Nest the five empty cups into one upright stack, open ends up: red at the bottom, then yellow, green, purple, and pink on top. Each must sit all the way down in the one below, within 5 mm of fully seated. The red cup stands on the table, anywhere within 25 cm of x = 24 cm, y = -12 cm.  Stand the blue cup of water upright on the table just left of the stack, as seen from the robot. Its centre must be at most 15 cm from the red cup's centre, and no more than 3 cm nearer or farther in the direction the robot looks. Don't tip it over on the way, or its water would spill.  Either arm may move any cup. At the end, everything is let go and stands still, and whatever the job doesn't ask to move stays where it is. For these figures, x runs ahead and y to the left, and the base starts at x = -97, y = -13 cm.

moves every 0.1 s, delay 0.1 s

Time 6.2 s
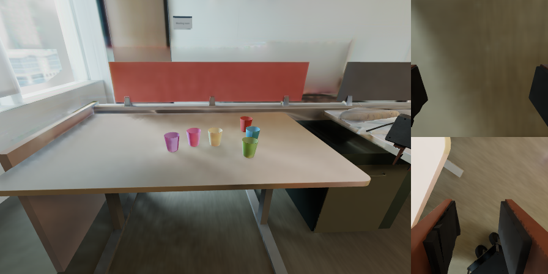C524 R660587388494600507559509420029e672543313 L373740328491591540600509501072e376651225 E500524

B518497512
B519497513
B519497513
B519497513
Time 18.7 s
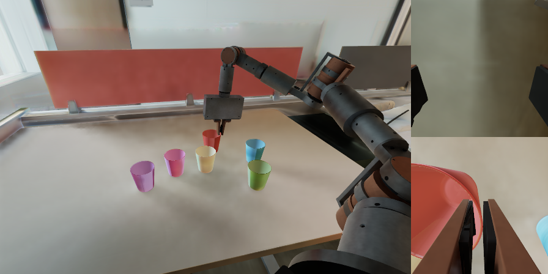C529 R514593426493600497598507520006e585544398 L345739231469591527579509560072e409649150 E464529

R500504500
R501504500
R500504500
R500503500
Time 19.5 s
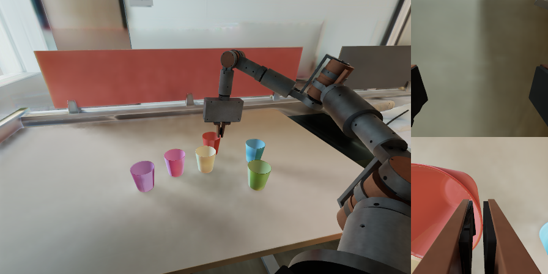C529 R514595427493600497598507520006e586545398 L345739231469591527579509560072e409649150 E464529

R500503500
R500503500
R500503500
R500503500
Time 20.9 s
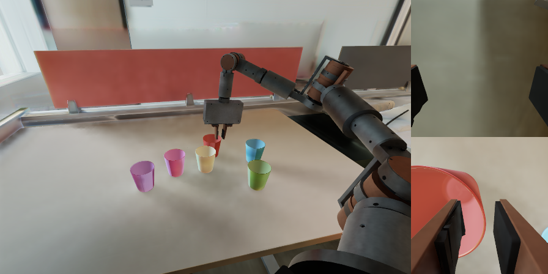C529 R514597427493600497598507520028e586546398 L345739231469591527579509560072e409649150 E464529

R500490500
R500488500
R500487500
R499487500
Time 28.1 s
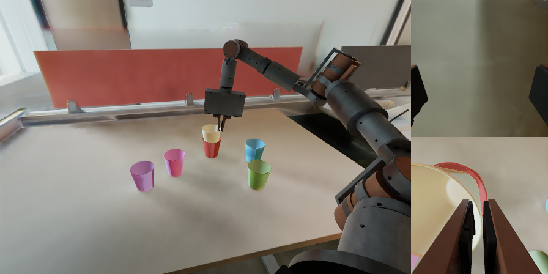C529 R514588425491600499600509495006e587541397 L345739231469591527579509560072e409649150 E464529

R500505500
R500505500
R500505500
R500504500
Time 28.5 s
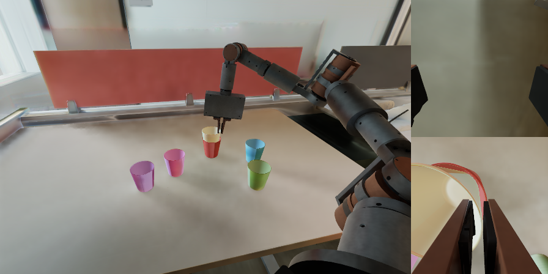C529 R514590425491600499600509495006e587542397 L345739231469591527579509560072e409649150 E464529

R500503499
R501503499
R500503500
R500503500
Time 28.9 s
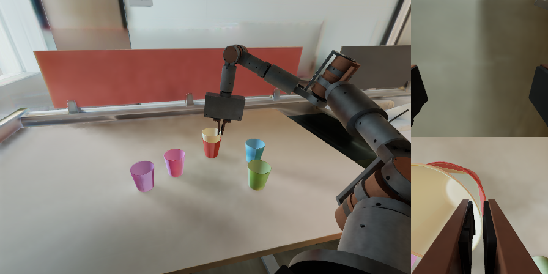C529 R514591424491600499600509495006e588543397 L345739231469591527579509560072e409649150 E464529

R500503500
R500502500
R500503500
R500503500
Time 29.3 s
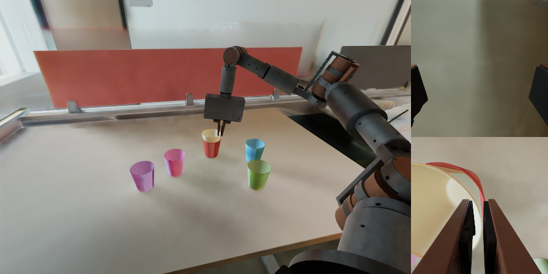C529 R514592424491600499600509495006e588543397 L345739231469591527579509560072e409649150 E464529

R500502500
R500502500
R500503500
R500503500
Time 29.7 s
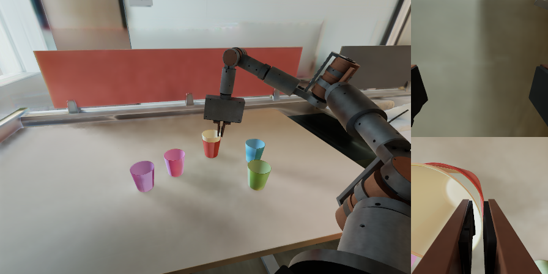C529 R514593425491600499600509495006e588544397 L345739231469591527579509560072e409649150 E464529

R500502500
hold
hold
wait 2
R500500500500500500522
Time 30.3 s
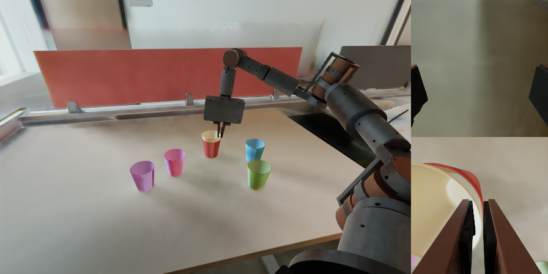C529 R514594425491600499600509495006e588544398 L345739231469591527579509560072e409649150 E464529

R500500500500500500522
R500494500500500500506
R500489500
R500488500
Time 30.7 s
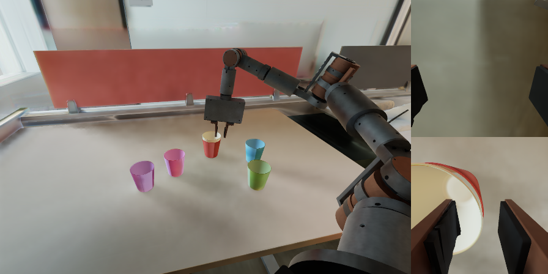C529 R514593425492600499600508495028e588544397 L345739231469591527579509560072e409649150 E464529

R500488500
R499487500
R499487500
R499493500
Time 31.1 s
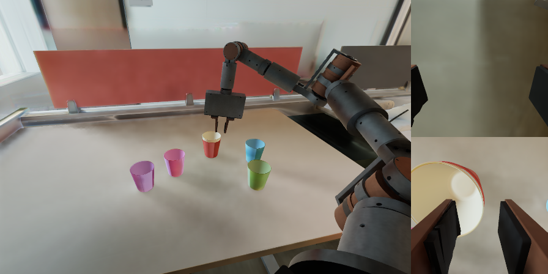C529 R514588424491600499599509495028e587542397 L345739231469591527579509560072e409649150 E464529

R500498500
hold
hold
R502499497500498501500e504500500
R508497490500493501500e512501499
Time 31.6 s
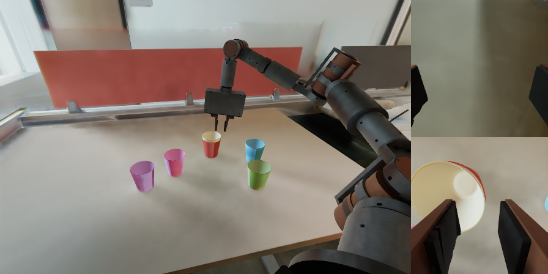C529 R514587424491600499599509496028e589541397 L345739231469591527579509560072e409649150 E464529

R516496480500488501500e522502497
R524495470501483501500e531503495
R531496463501480501500e538505492
R536498458500478501500e541507490
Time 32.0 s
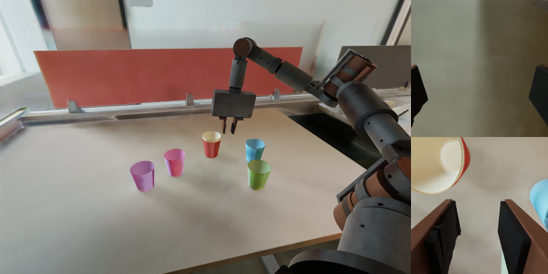C529 R524585411490599497597510521028e600543395 L345739231469591527579509560072e409649150 E464529

R540501455501477501500e542509487
R541504455501478500500e541510485
R539506457501479499500e536509485
R534507463501482499500e531509486
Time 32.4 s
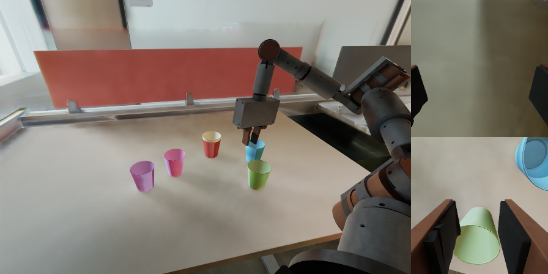C529 R542586391492599494584510554028e616546390 L345738231469591527579509560072e409649150 E464529

R527507472500487499500e523508488
R516504484500493500500e514505493
R506501494e505502497
hold
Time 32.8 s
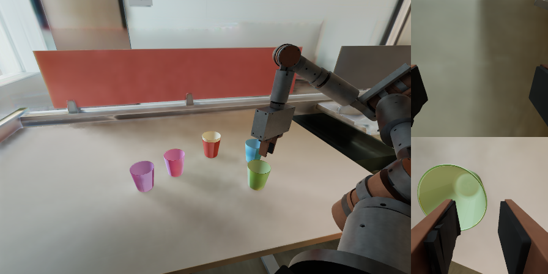C529 R549588384493600494576509564028e623548386 L345738231469591527579509560072e409649150 E464529

hold
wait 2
R500511501e503503499
R501531501e510509495
R503534500e511510494
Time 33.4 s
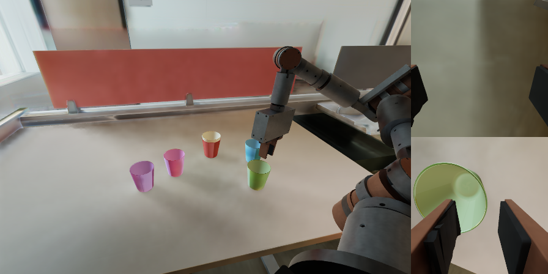C529 R549594384492600494576510564028e625550386 L345738231469591527579509560072e409649150 E464529

R504517499e505504497
R502504499
hold
hold
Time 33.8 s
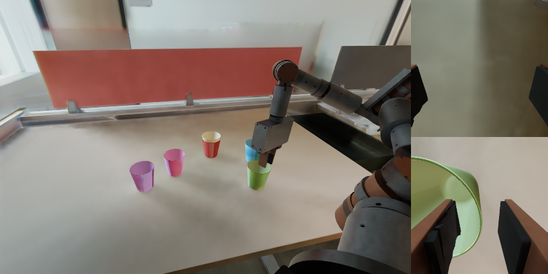C529 R550598383493600493576510564028e627552384 L345738231469591527579509560072e409649150 E464529

hold
R500500500500500500472
R500500500500500500472
R500500500500500500493
R500500500500500499494
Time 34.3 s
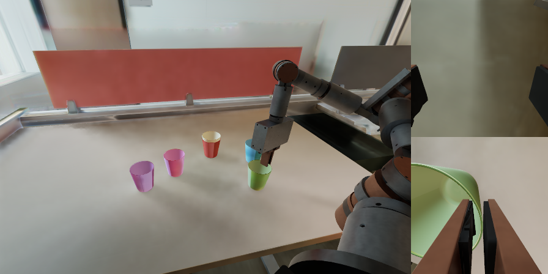C529 R550598383493600493576510564006e627551384 L345738231469591527579509560072e409649150 E464529

R500500500500500500495
R500500500500500500495
R500494500
R499489500
R500493500
hold
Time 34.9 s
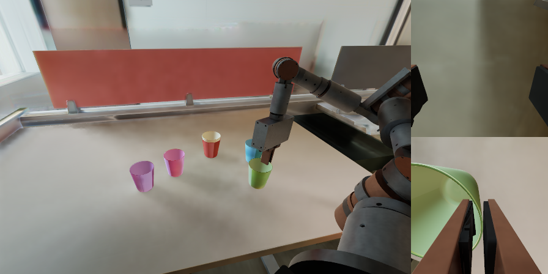C529 R550596383494600494576509565006e626551385 L345738231469591527579509560072e409649150 E464529

hold
hold
R496497505500502500495e497499502
R488488516500509500495e487495507
R479477528501516500495e476490513
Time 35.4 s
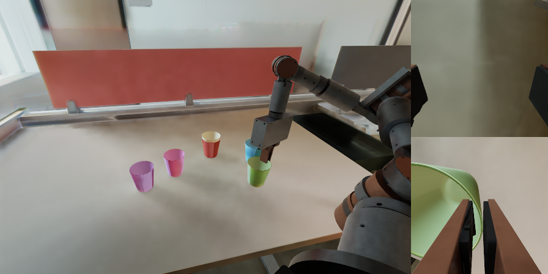C529 R548593387493600494580509559006e622549387 L345738232469591527579509560072e409649150 E464529

R472469535501521500495e467485516
R468464535500523501495e461481515
R468462532499523500495e460479513
R472465526499522500495e462479509
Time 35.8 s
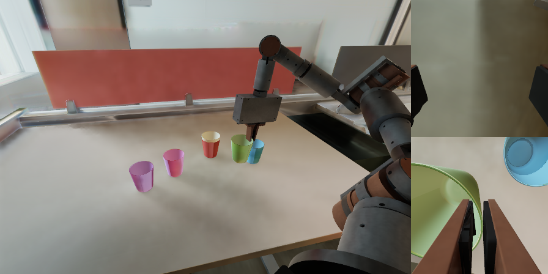C529 R535579402492600496596509528006e609543392 L345739231469591527579509560072e409649150 E464529

R477472517499517500495e470482505
R486483509499510500495e481488502
R494493503500504500495e493496501
hold
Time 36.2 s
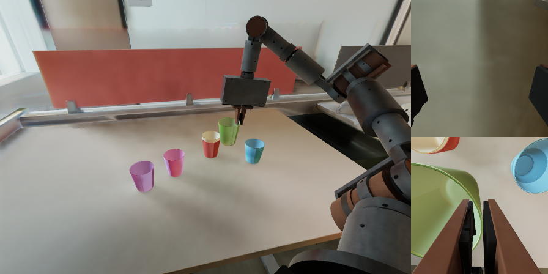C529 R528571406491600497599509511006e599537394 L345739231469591527579509560072e409649150 E464529

hold
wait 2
R496499505500503500495e495499501
R484498517499511500495e483495503
R473497529499520500495e470492504
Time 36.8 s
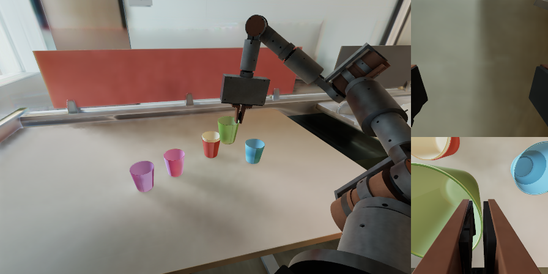C529 R527570409491600497599509505006e597537394 L345739232469591527579509560072e409649150 E464529

R469498533500524500495e465492504
R473500528499521499495e467493502
R483500517499513499495e477495501
R493500506500505500495e491498500
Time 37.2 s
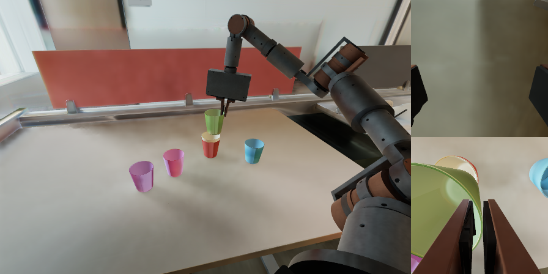C529 R515570421491600499596508474006e584534395 L345739231469591527579509560072e409649150 E464529

hold
hold
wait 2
R499506500500500499506
R498512501
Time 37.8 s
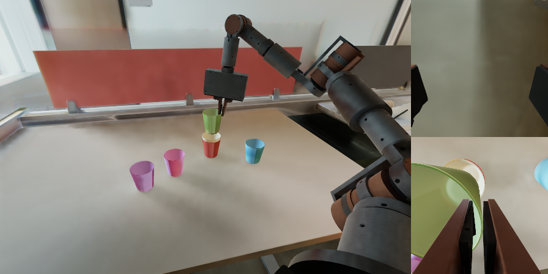C529 R514570422491600499595508471006e583534395 L345739231469591527579509560072e409649150 E464529

R499514501
R501514500
R501514500
R500513500
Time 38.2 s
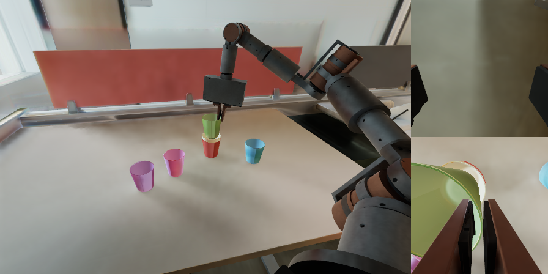C529 R514576422492600499595508471006e584536396 L345739231469591527579509560072e409649150 E464529

R501513500
R501512500
R500510500
R500509500
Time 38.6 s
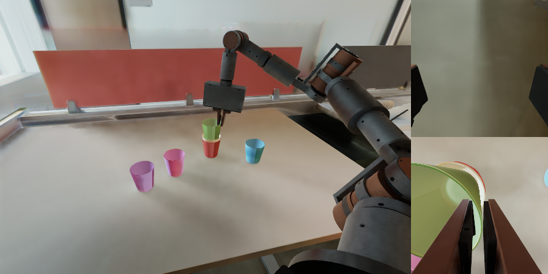C529 R514581423492600499595508471006e585539397 L345739231469591527579509560072e409649150 E464529

R501508500
R501507500
R500507500
R500506500
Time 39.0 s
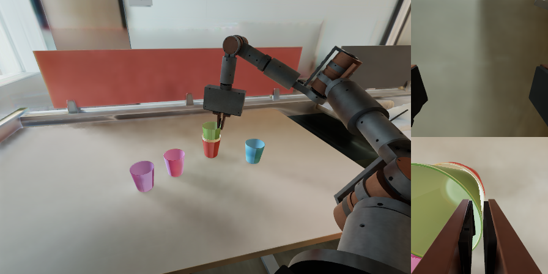C529 R514585423492600499595508471006e586540397 L345739231469591527579509560072e409649150 E464529

R500506500
R500505500
R501505500
R500504500
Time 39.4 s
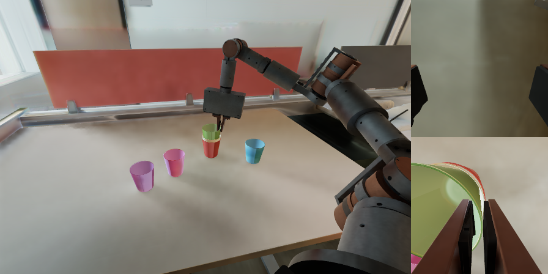C529 R514587423492600499595508471006e587541397 L345739231469591527579509560072e409649150 E464529

R500503500
R500503499
R500503500
R500503500
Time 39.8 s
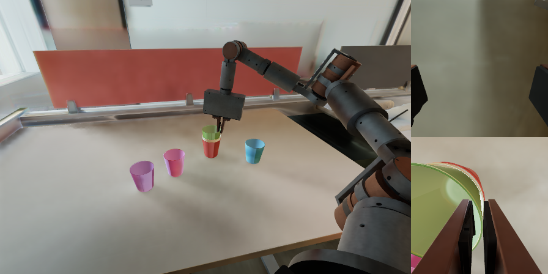C529 R514588423492600499595508471006e587542397 L345739231469591527579509560072e409649150 E464529

R500503500
R500503500
R501503500
R501502500
